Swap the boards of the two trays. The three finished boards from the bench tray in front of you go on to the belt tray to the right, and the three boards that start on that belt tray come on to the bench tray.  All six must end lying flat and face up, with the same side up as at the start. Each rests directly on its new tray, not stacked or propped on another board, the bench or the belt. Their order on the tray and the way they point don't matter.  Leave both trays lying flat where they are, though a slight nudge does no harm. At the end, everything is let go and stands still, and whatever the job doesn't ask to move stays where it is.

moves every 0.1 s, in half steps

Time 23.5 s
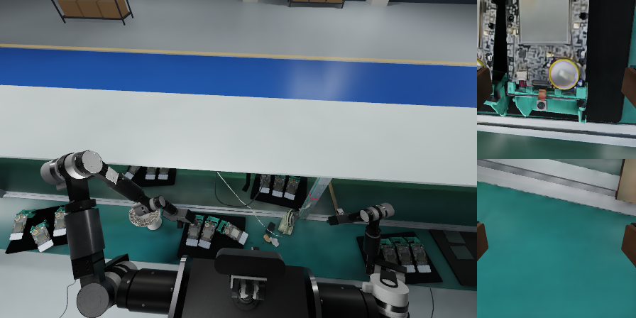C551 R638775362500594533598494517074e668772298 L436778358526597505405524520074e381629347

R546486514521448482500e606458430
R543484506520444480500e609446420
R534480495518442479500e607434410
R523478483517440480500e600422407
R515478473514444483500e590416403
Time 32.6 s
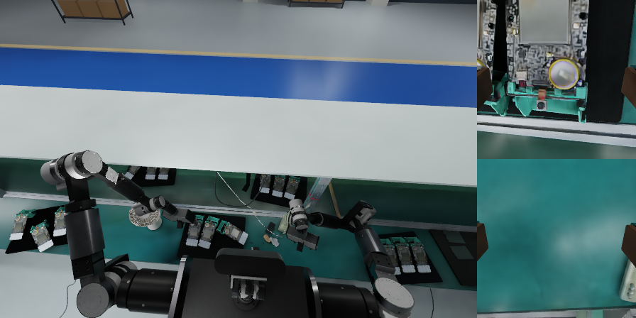C551 R585777328526596501414523545074e639741344 L436778358526597505405524520074e381628347

R457496476492490506500e444546488
R478498486495494503500e468526491
R491500495e490510496
hold
hold
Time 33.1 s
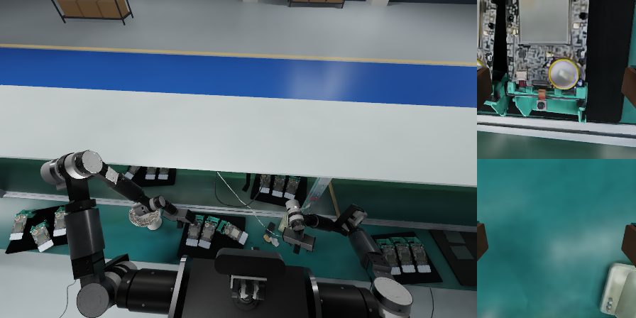C551 R581777325524597498412523542074e632747342 L436778358526597505405524520074e381628347

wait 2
R493500505502504501500e497500500
R473498519505514507500e492500501
R449498540509530514500e482500503
R429496560514546517500e473502503
R412490580517558523500e462500504
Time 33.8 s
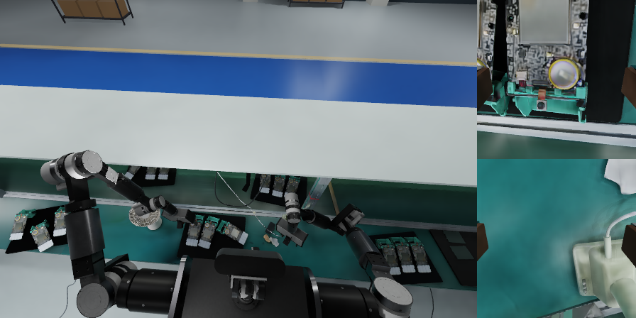C551 R567776336513599502426508567074e627747343 L436778358526597505405524520074e381628347

R402484600519566527500e455500506
R400478617519576527500e448498505
R403472636518584529500e442498505
R414468650516590533500e439498503
R429466658515594534500e438496501
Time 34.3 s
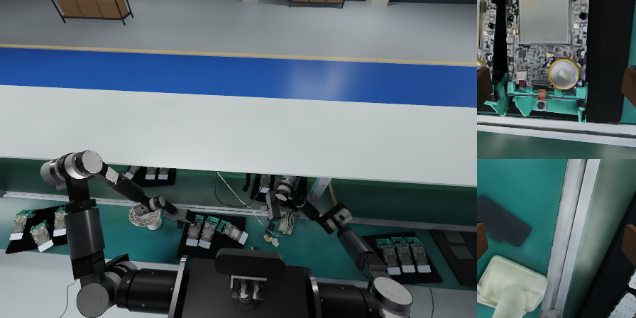C551 R541769375492598520501480598074e612746344 L436778358526597505405524520074e381628347

R449470659512594532500e436492500
R470476657510594528500e432490499
R487486648509594526500e432488496
R502498635506590524500e436488494
R518510616504584520500e437486493
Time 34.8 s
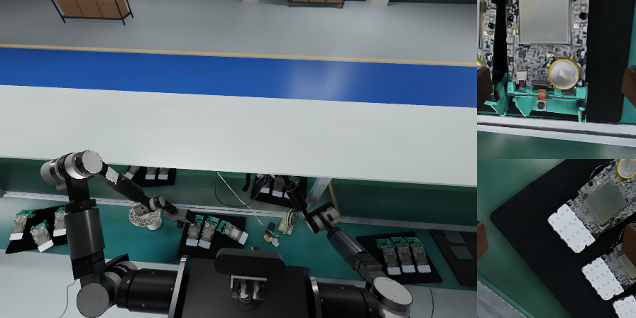C551 R537765417494592538582483554074e594744343 L436778358526597505405524520074e381628347

R524522598504576517500e441488491
R525532578502568513500e444486491
R525538559502562510500e447484491
R521540542502552507500e453486490
R518540529500542503500e458486490
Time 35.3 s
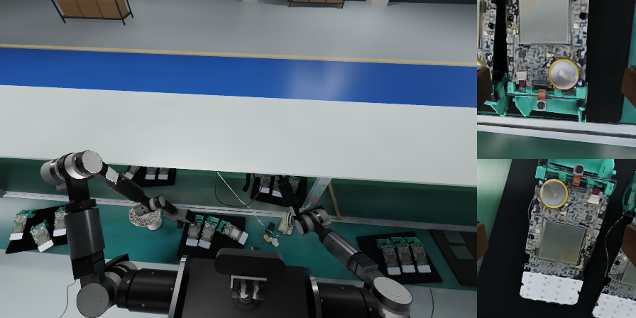C551 R545775435510591540599491497074e580740341 L436778358526597505405524520074e381628347

R514538517502534501500e465486491
R509532511502526501500e474492493
R506524505500518500500e480490496
R502512501500510500500e489494498
Re496496499
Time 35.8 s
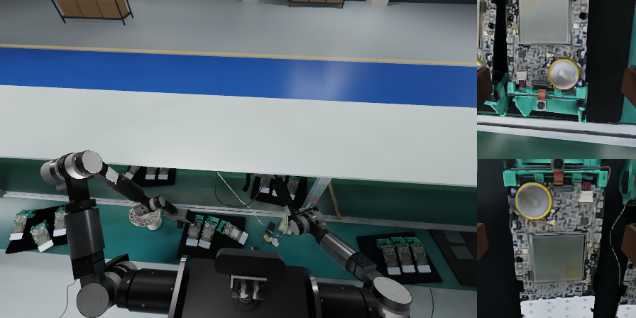C551 R547781438517591538597491478074e575738339 L436778358526597505405524520074e381628347

hold
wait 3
R505520510e504500501
R513556527500496500500e514504505
R515562526500494500500e516506506
R509530508e507506501
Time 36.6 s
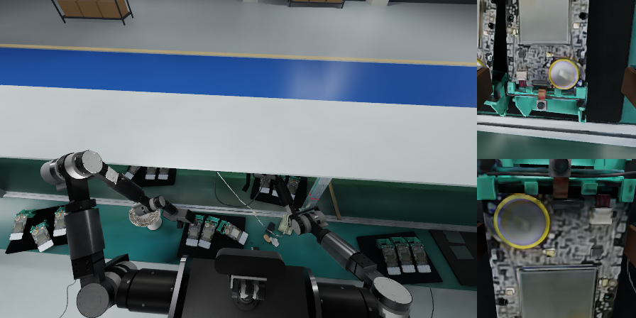C551 R549790442516591539598491480074e576739340 L436778358526597505405524520074e381628347

R503506500
hold
hold
hold
R500500500500498500460
R500500500500500500460
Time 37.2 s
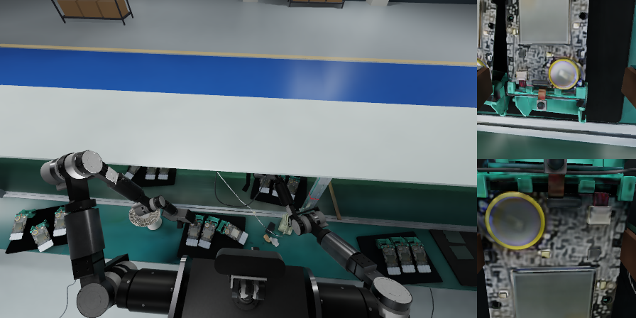C551 R549791442516591539598491481065e577739340 L436778358526597505405524520074e381628347

R500500500500500500460
R500500500500500500460e512496508
R500500500500500500460e512496508
hold
hold
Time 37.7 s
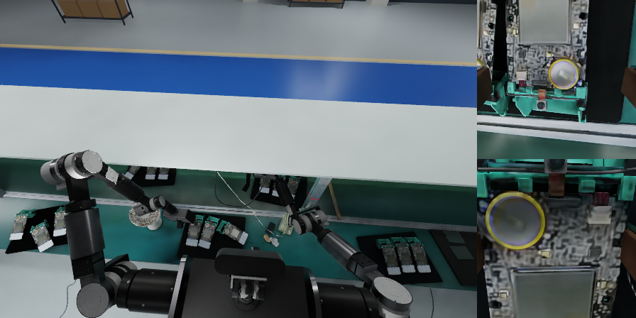C551 R549791442516591539598491481065e578739341 L436778358526597505405524520074e381628347

hold
hold
hold
hold
hold
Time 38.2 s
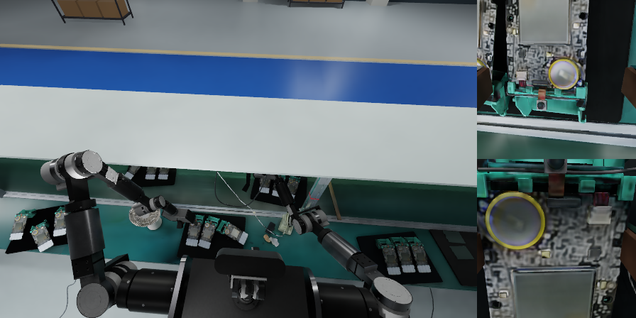C551 R549791442516591539598491481065e578739341 L436778358526597505405524520074e381628347

R503496500e502500501
R507480504503496497490e507504501
R510462506508490494490e514510499
R512446505511486491490e523518498
R511436499513482488490e527522500
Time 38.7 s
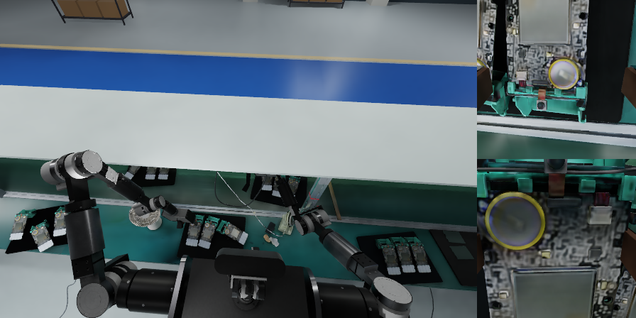C551 R551781443517587546598487488065e582741341 L436778358526597505405524520074e381628347

R506426490517478486490e532528496
R500424476516472485490e536530495
R493426462516468482490e539528494
R486432446516466479490e541530493
R480440429514464478490e542530491
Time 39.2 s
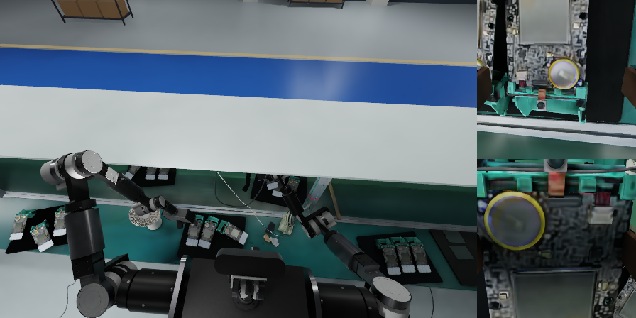C551 R549760432515576563594470514065e592749339 L436778358526597505405524520074e381628347

R477452417514462478490e545530491
R478466407513460479490e546530490
R479478402510462479490e540526490
R482486405508464478490e535520491
R488494413506468481490e532518491
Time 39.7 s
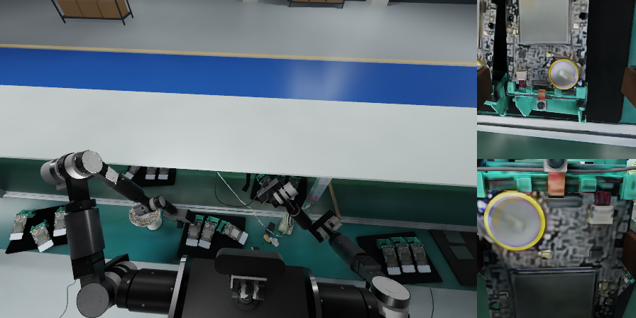C551 R544753406504567574576450542065e603756337 L436778358526597505405524520074e381628347

R492500427505474486490e526514491
R495502445505480488490e519510493
R499502467502490494490e511506496
R499500489e503502500
hold
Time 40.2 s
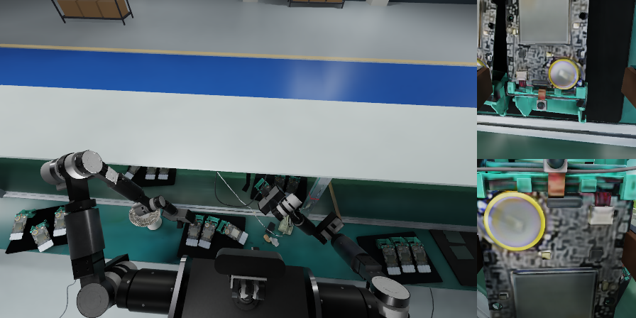C551 R543753395500565576567444549065e606757336 L436778358526597505405524520074e381628347

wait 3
R498492490494498500490e493492505
R493468465482492503490e476476516
R488438434472484505490e455458524
R487418409468474506490e441446528
R489414400470468503490e441442525
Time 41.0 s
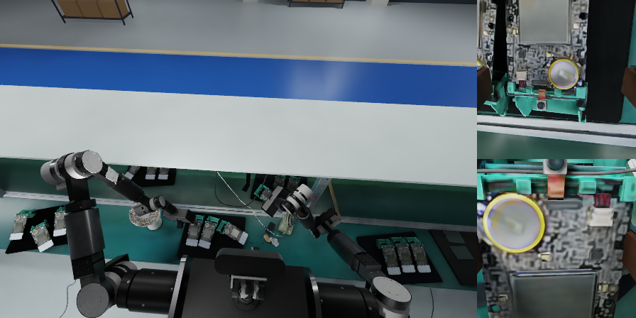C551 R541739378488581557558459570065e597749340 L436778358526597505405524520074e381628347

R497428412477470502490e450448520
R500454445489480501490e470466511
R500480482499492502490e489488504
R500496497
hold
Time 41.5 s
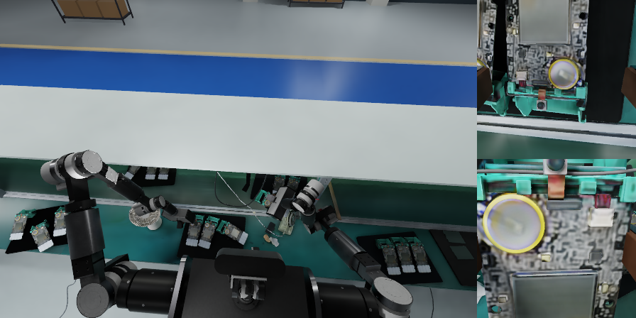C551 R541731368480585549549466580065e590742343 L436778358526597505405524520074e381628347

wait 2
R482504481500488497490e491498498
R439514433498458490490e471498491
R404524379498430485490e452498485
R403528349497418482490e446496480
R428526358496424483490e450496481
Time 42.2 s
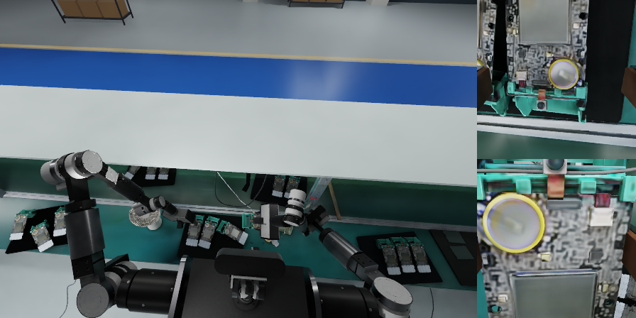C551 R522737340469589532496465593065e582742340 L436778358526597505405524520074e381628347

R461516405498452490490e468498485
R488506465500484497490e487498494
R497502495
hold
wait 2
R489510501496504502490e500508494
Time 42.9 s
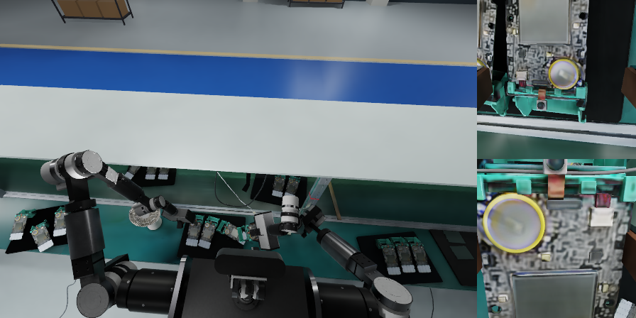C551 R518739332467590527483466592065e578744337 L436778358526597505405524520074e381628347

R458542503486514507490e500534479
R424584505480528511490e501566456
R404622507475540513490e500586433
R399648500475542513490e500594418
R409660489478540510490e501590411
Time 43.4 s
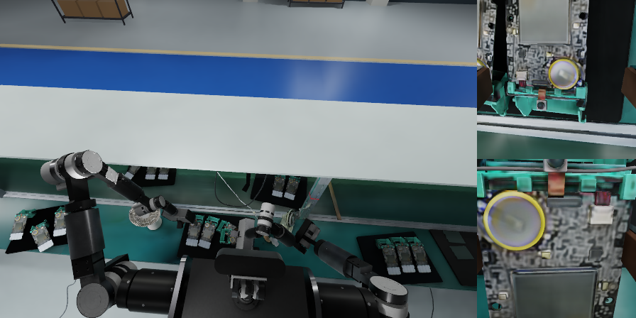C551 R494768334463590521517484597065e578761323 L436778358526597505405524520074e381628347

R425652480485534505490e500576415
R446622474492524503490e501554429
R469576478495512503490e500532455
R491528489e499512483
R500504497
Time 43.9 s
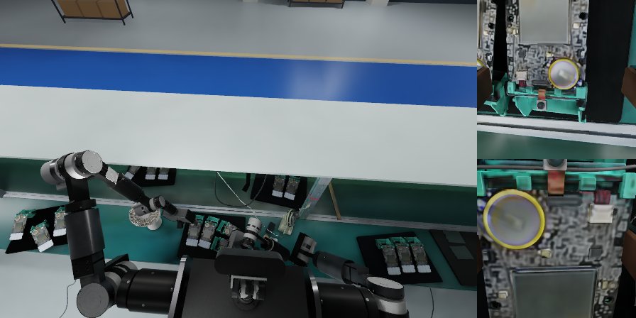C551 R484790330463591521532491594065e578773309 L436778358526597505405524520074e381628347

hold
hold
hold
R500500500500502500514
R500500500500500500510
R500500500500500500505
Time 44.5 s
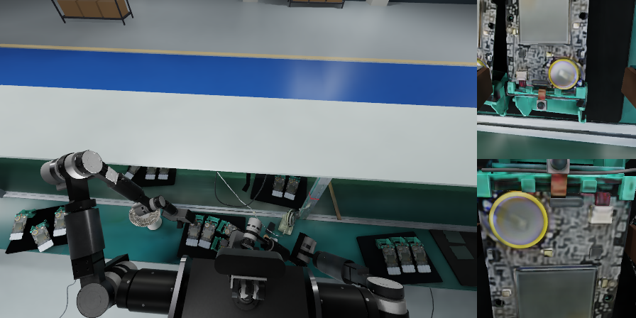C551 R484790330463591521532491594076e578773309 L436778358526597505405524520074e381628347

Re502494510
Re504494511
hold
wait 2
R509470492e491490508
R530418481e477480512
